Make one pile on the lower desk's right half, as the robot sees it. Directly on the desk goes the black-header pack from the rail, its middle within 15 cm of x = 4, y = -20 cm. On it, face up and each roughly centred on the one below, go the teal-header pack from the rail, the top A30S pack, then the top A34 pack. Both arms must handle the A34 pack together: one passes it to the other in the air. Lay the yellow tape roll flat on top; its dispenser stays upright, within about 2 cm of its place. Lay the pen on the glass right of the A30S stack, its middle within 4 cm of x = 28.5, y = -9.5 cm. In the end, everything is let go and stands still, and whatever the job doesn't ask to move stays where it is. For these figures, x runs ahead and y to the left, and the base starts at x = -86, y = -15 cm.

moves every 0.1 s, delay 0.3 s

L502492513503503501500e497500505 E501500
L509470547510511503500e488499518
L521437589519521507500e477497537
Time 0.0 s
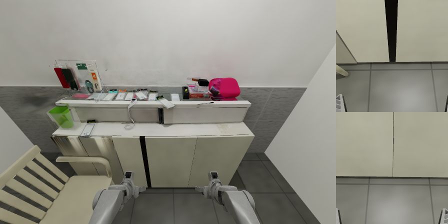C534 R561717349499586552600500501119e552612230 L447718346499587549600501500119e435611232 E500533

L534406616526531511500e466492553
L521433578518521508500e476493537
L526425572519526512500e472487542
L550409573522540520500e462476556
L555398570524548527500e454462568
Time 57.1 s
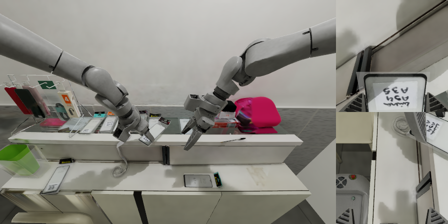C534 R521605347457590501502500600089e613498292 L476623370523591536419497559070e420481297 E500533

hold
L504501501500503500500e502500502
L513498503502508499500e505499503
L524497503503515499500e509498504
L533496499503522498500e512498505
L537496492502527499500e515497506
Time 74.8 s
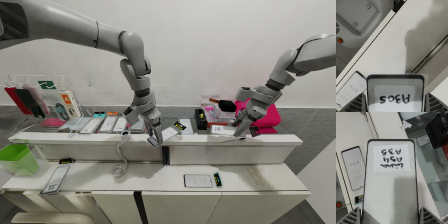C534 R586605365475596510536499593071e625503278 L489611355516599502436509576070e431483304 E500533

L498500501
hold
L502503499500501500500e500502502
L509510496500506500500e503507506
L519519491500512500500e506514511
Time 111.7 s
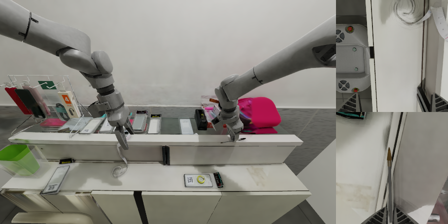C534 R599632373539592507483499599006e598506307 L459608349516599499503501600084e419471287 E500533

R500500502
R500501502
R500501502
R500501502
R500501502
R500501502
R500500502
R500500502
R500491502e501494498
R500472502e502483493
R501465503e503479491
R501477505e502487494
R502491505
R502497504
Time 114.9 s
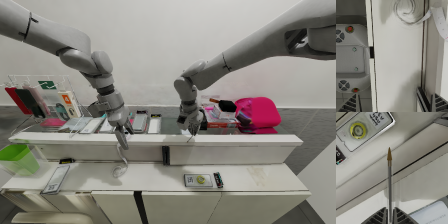C534 R539622375522596519418508557006e581503313 L459608349516599499503501600084e419471287 E500533

R497503497
R497502497
R497502499
R497501500
hold
hold
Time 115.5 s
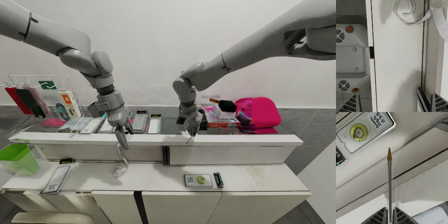C534 R538623374522596518418508557006e581503313 L459608349516599499503501600084e419471287 E500533

R497501506501499500500e498502501
R489502523504494502500e495505503
R477503544507488504500e491509505
R469504560510483504500e487514507
R461505566512478504500e483519508
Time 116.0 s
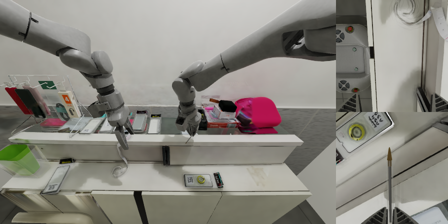C534 R535623378520595522416505554006e579505314 L459608349516599499503501600084e419471287 E500533

R456506563511474504500e482522508
R457508553509472503500e480524507
R460511540506471500500e478526506
R467515526503472498500e477527505
R476518512500474496500e478527504
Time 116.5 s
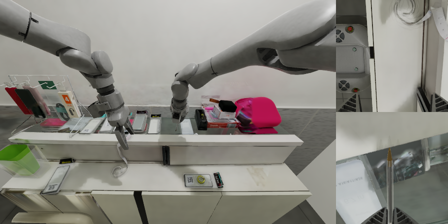C534 R516623410499589545402491515006e572513317 L459608349516599499503501600084e419471287 E500533

R487520501498478495500e480525502
R496520493496482494500e482523501
R502517490495487494500e484520500
R505513490495491495500e487515500
R504509493497495497500e493509500
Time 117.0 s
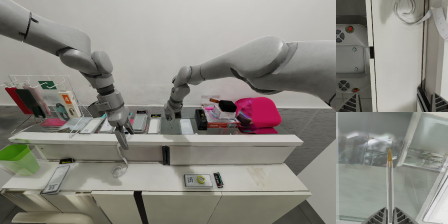C534 R505630417484589542404497472006e562524319 L459608349516599499503501600084e419471287 E500533

R502504497e499503500
R501502499
hold
hold
hold
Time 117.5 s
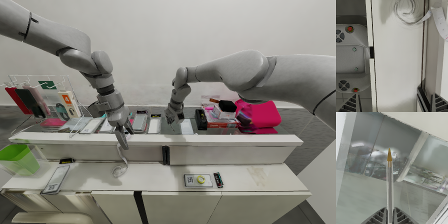C534 R506633414485592537407499464006e558529318 L459608349516599499503501600084e419471287 E500533

hold
R501501500500500500524
R501501500500500500524
R500499502500500500515
R500498503
hold
R501502499
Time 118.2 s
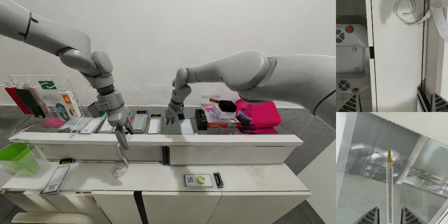C534 R506633415485592536407499464028e558529318 L459608349516599499503501600084e419471287 E500533

R501502499
hold
hold
hold
hold
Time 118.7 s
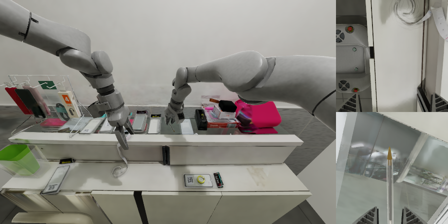C534 R506634414485592536407499464028e559527318 L459608349516599499503501600084e419471287 E500533

R500494499e504492501
R501480495e510476501
R500461492e517458499
R498448488e520449496
R497448486e519451493
R498461489e514464494
R497479496e508482496
R497491500
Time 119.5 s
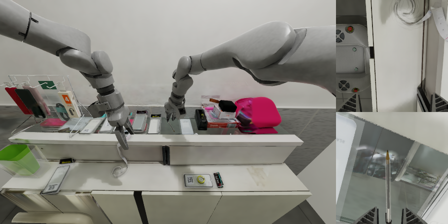C534 R507619408486593535407500464028e563515318 L459608349516599499503501600084e419471287 E500533

R496496501
R496496501
R496496501
R496497500
R498498500
hold
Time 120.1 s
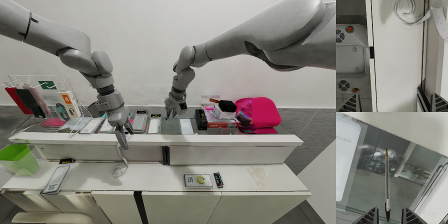C534 R507614407486592536407500464028e566509316 L459608349516599499503501600084e419471287 E500533

hold
hold
hold
hold
hold
